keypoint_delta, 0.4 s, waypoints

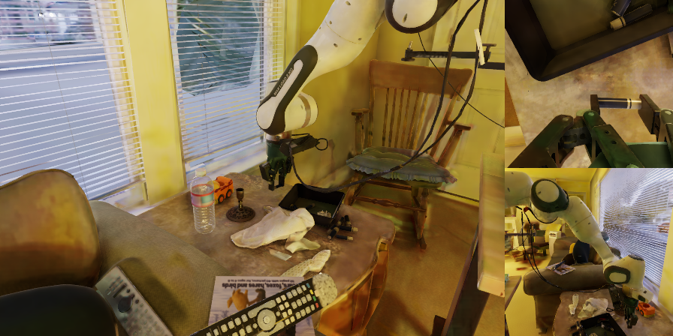R 75 486 957, -1 100 0, -75 -1 -66, 44. Camera 544, -1 40 91, 100 1 0

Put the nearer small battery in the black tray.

R507454490473499471533500524
